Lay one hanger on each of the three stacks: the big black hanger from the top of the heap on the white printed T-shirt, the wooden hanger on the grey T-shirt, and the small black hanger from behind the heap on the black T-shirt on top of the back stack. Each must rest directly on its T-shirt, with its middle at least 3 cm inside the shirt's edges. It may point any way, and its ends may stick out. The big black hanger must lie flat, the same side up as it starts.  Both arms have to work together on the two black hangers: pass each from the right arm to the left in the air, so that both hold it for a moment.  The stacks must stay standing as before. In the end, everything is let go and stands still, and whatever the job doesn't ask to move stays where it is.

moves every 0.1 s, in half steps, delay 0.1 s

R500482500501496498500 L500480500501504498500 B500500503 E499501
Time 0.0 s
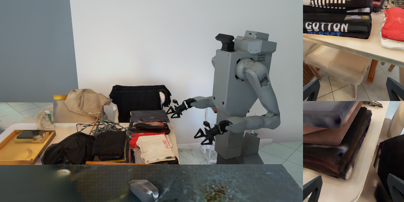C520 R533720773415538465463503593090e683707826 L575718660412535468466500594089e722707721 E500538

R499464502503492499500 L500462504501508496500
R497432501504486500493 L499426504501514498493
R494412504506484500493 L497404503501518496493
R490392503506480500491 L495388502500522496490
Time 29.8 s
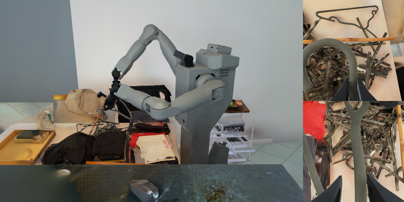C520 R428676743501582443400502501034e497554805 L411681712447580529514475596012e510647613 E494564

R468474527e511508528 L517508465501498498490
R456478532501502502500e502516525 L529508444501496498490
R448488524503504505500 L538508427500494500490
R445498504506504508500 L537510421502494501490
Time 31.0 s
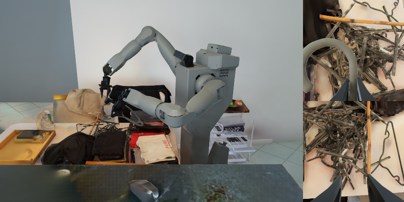C520 R406670741492586450400492502034e491557801 L428683682445580524507476597012e530648588 E494564

R460532464507502506500 L543506439502490501490
R476528473505502503500 L530510448500492500490e543486462
R479536476 L527508445500490500490e543484464
R479546478503502503500 L532502440500488500490
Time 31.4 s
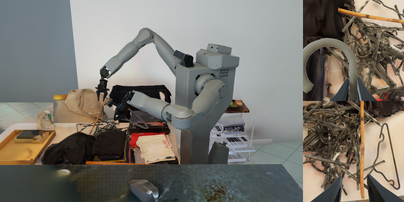C520 R400674735489587453401488502034e485561795 L434685672443580521501476597012e539647581 E494564

R473558476 L540494436502486501490
R486550482e469536492 L528500448500488500490
R489552478e470540496 L528504443499488502490
R482556483 L533504438501488502490
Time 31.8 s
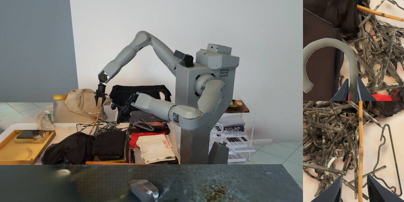C520 R398683729488588454401488502034e480566791 L440684661442580516493476597012e549645575 E494564

R476564483501502502500 L542504437502486501490e563488465
R489558487 L529508446501488498490e548484474
R493554486 L529506446500488500490
R489550478501500502500 L531496440499486502490
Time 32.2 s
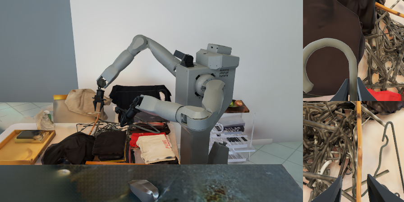C520 R395693727488588455401488503034e474573788 L447686650441580511485476596012e558644570 E494564

R480550474 L540498436499486502490
R490542483e480532489 L529502446499488502490
R494538490e485528494 L529504444500488500490
R491530494 L534506441500488500490
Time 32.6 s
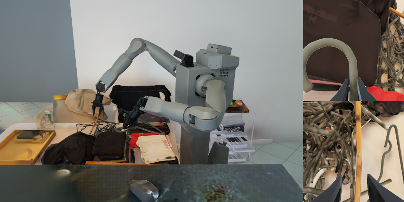C520 R393700723487588455401487502034e470578785 L453685640439579506478476594012e568642566 E494564

R487528494 L542506435500486500490
R491520494 L531506446500488500490
R497516495 L531508444500488500490
R497508497 L536508441500486500490
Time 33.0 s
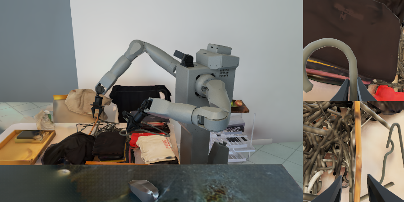C520 R391704722487588455401487503034e469581784 L459685629438579501471476593012e579642563 E494564

R495502497 L542508437500486500490
R496502499 L533508447500488500490
L531508446500488500490
Re502496486 L536508443500488500490
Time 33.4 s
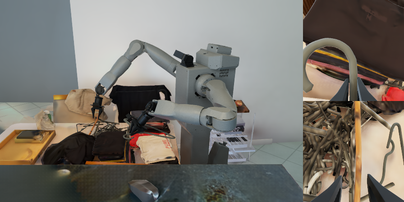C520 R391704722487588455401486503034e468581783 L465685618438578495463477590012e590641561 E494564

Re502496484 L542508437499486502490
L533508447499488502490
L533512447500488500490
L536514443502488501490
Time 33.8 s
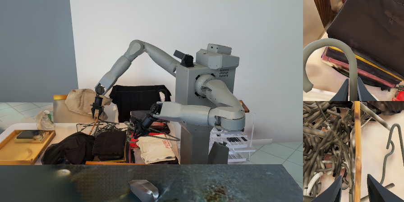C520 R391704722486588455401486503034e468580782 L471685607438578489456477587012e600640561 E494564

L541516439502488501490
L531514454500490500490
L529520454500492500490
L531528454
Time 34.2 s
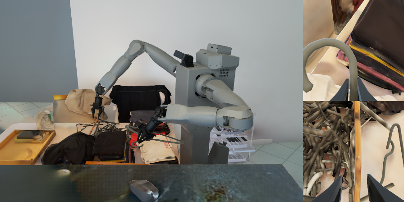C520 R391704722486588455401486503034e468580782 L477687598438577485450476583012e610639561 E494564

Re501496488 L533532453501496498490
Re502496486 L534534451499494498490
L522530462
R502500494 L518528472
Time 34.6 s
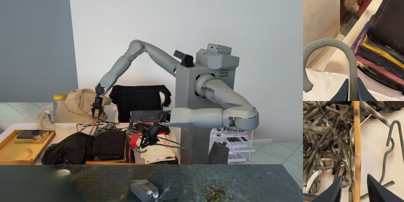C520 R391705723486589456401486503034e469580780 L482691591438577484449476583012e617639562 E494564

L516524477
L513520481
L513518483
L510516486
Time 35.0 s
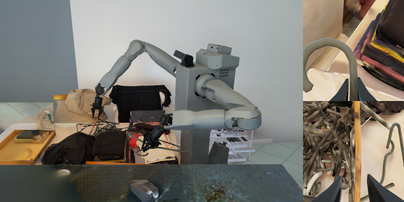C520 R391704722486588455401486503034e469580780 L484694587438577484449476583012e620639562 E494564

L509516488
L510516486
L510518486
L509514490
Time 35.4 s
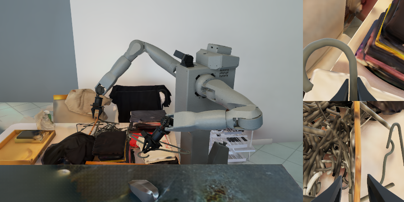C520 R391705722486588455401486503034e469580780 L485696585438577485449476583012e621639563 E494564

L505510495
L502506499
L502506499
L502506499
L502506499
L502506499
L501504498
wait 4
R489528487501502502500 L499502502500500500519
R480554474 L500500500500500500519
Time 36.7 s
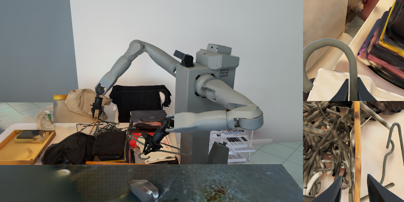C520 R390704722486588455401486503034e468581779 L486697584438577485449476583012e622639563 E494564

R484558473 L500500500500500500516
R498564477 L501498502
R494560478 L502496501
R487550480 L510474503
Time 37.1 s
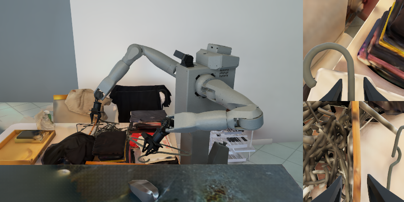C520 R388714717485588455401486504034e465587774 L486698584438577485449476583028e623639563 E494564

R494542476 L515452506
R498530475 L508434519499504502500
R498526493 L500436531499508502500
R498520501 L499458529500508500500
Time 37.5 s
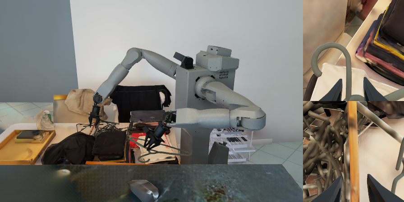C520 R386719713484588455401484503034e464592767 L488688586439578486450476583028e625640563 E494564

R499512502500500500466 L483470541498514499500
R501506496502498501466 L471478554498518499500
R503502488500498500481 L465480563500520500500
R501504496501500498487 L460476566500520500500
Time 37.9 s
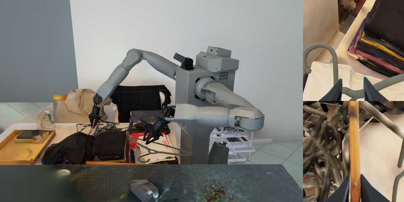C520 R386721714484588456401484504015e464593765 L486683593439579490457478587028e621641562 E494564

R500504500500500500487 L460476566500520500500
R501504498500500500487 L460478566500520500500
L460478564498522499500
L458478563498522499500e431514496
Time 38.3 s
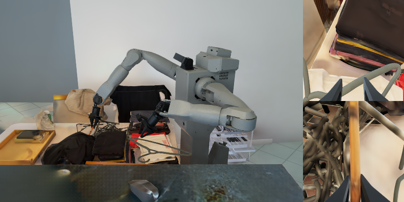C520 R386721713484588456401485504015e464593764 L479679605439579499469478592028e611641561 E494564

L459478561498520499500e432514498
R500490500 L461488568501520498500
R500478500 L466500572500522494500
R500474500 L466488565501520496500
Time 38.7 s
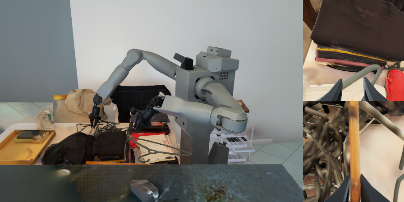C520 R386721713485588456401485504015e464592764 L472674616439579506482479596028e599642560 E494564

R500454500 L464482565501516498500
R508442502 L467480570499516498500
R506434500 L471478569499516498500
R516428502500498500490e514436524 L471476571501516496500e433458509
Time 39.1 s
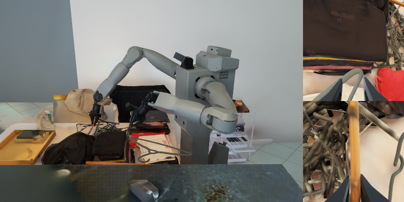C520 R388714714485589456401485504015e466587765 L465671628440579512493480598028e586642561 E494564

R531428506500496500490e520432532 L471472569501514498500
R537428508 L469462568500514500500e434452514
R542432513498496499490 L467454570499514502500
R548436513500494500490 L470462566498514499500
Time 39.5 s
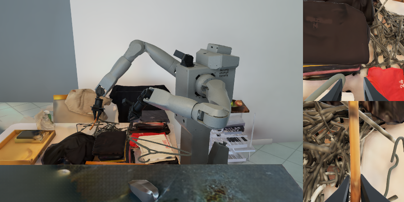C520 R394704714487589456401486501015e469576769 L460668640443580517502480598028e575638564 E494564

R557440511499492498490 L472466567499512498500
R536454505e520452526 L483482547501508498500e457484515
R539462508498494499490e522460533 L485486548501508496500
R552464514498490499490 L480480553501510498500
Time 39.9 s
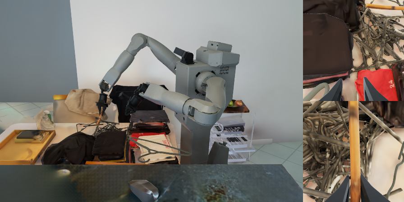C520 R403696716490589455401487497015e474565772 L455663651445581521510481598028e564635567 E494564

R570464517499486496490 L473478561499512498500
R544470507499492498490 L486492552501510496500e458474518
R545474508501490498490e519470524 L492488539501508498505e470476513
R559478512499482498490e524476533 L486476527499506502505
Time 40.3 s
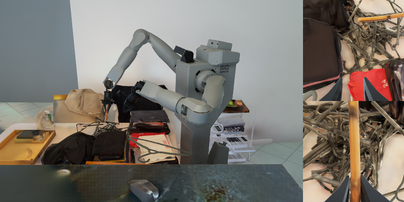C520 R414692720495589456401489489015e477558777 L452663661448582525516480597029e555635571 E494564

R575480514499478496490 L480472528498504501500
R549484509499488496490 L489486526
R549486511499488496490 L499494520e489454503
R560486510499482496490 L502504507e500442494
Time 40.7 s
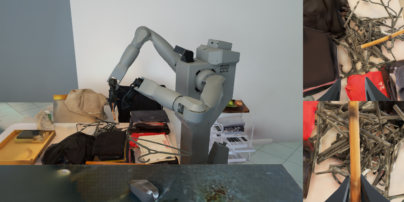C520 R425690722502589455403492478015e480554781 L450659665448581526519481596032e552633573 E494564

R577482514500478494490e522476535 L499488498e504444493
R553484510499486496490e520486534 L489466493500500506500
R549486509497488497490 L493480496
R560492514499486498490 L499496498
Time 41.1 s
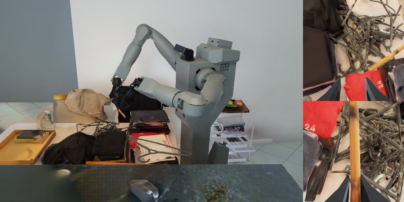C520 R437689725511589456406495467015e482551785 L450659666448581527519481596032e551627572 E494564

R577492512499480496490
R552490508499488496490e521492524
R548494506499490498490e519496530
R559496511499490498490
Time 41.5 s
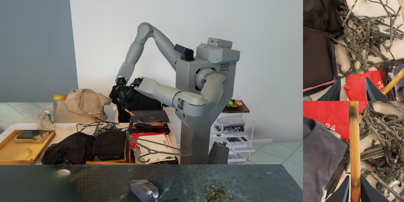C520 R449689727517589457410497457015e485548788 L450659665448581527519481596032e551627572 E494564

R578500517499488496490
R553498510499492498490e520494520
R548498506498492499490e519498524
R558502509498492499490
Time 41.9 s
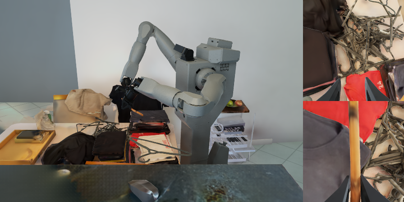C520 R460690730522588459413499451015e487547792 L450659665448581527519481596032e551627572 E494564

R575506514499490498490
R553504510501494496490
R545510508501496498490e509508521
R549518509498494499490e504514524
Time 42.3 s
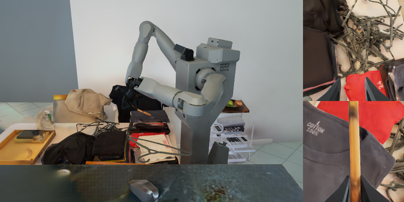C520 R472692733526588461416501446015e488547794 L450659665448581527519481596032e551627572 E494564

R561522510499494498490
R553524510
R538524506e494518509
R528522505e493520511
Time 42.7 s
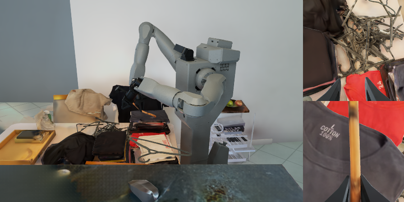C520 R480696734527588461417500444015e487549797 L450659665448581527519481596032e551627572 E494564

R524518504499498498490
R520514501
R516512502
R512510501
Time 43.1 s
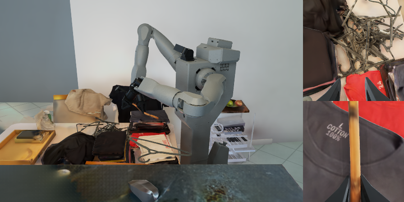C520 R484700735528588461418501443015e485552798 L450659665448581527519481596032e551627572 E494564

R512510501
R512510501
R514510502
R510506501
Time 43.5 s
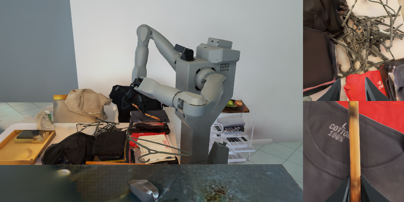C520 R486702736528588461418501443015e484554798 L450659665448581527519481596032e551627572 E494564

R506502502e507504506
R506498500e509502506
R506498500
R506498500
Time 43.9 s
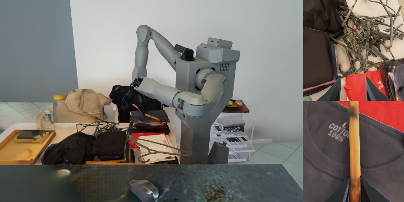C520 R486703736527588461418500443015e483555799 L450659665448581527519481596032e551627572 E494564

R506498500
R506498500
R504498499
R504498501
R504498501
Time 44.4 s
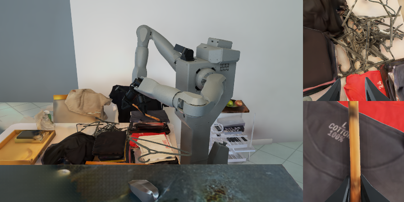C520 R486703736527588461418500443015e483555799 L450659665448581527519481596032e551627572 E494564

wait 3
R502498501500500500520
R502498501500500500520
R501498502500500500517
R503498505
R501498504
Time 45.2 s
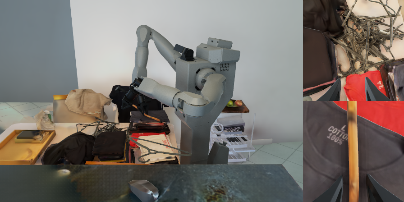C520 R486702735527588460418499443032e483555799 L450659665448581527519481596032e551627572 E494564

R499498504
hold
R495488503
R493480504
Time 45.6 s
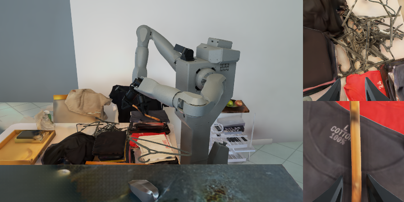C520 R487703735528587460418500443032e484554799 L450659665448581527519481596032e551627572 E494564

R482454512
R472432513
R452416518497506505500
R458436512494506507500e556466546
